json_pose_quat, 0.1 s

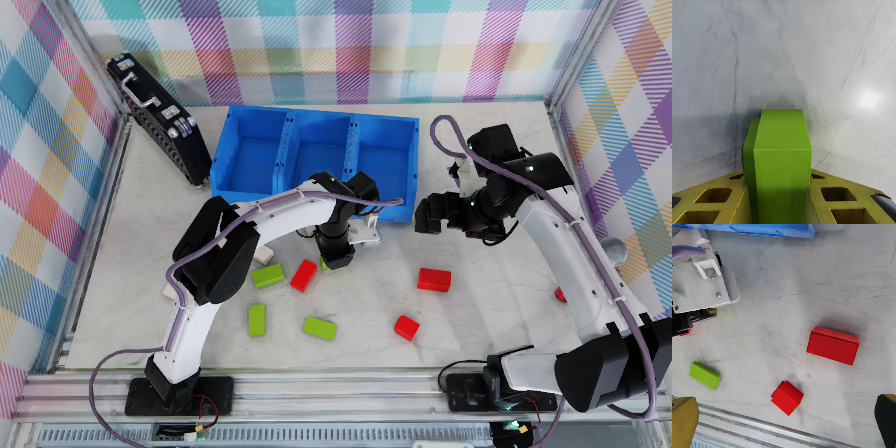R 242 -197 215, 20 32 -93, 5 -95 -32, 92. L 285 8 23, 0 0 -100, -95 -31 0, 23. Camera -165 -12 950, 50 1 -87, -1 -100 -2
{"right": {"position": [0.242, -0.197, 0.215], "rotation": [0.164, -0.981, -0.007, -0.101], "gripper": 0.092}, "left": {"position": [0.285, 0.008, 0.023], "rotation": [0.000, 0.810, -0.586, -0.003], "gripper": 0.023}}

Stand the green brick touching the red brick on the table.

{"left": {"position": [0.284, 0.007, 0.063], "rotation": [-0.013, 0.804, -0.594, 0.008], "gripper": 0.000}}
